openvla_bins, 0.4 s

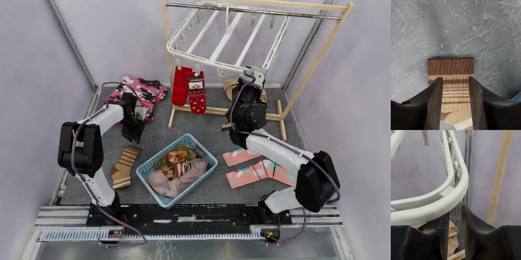R 224 -181 710, 53 -83 20, 83 46 -31, 15. L -283 46 971, 6 39 92, 94 29 -19, 30. Camera 891, 2 -57 -82

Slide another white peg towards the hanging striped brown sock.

128 129 129 126 128 128 77 128 128 128 128 128 128 89
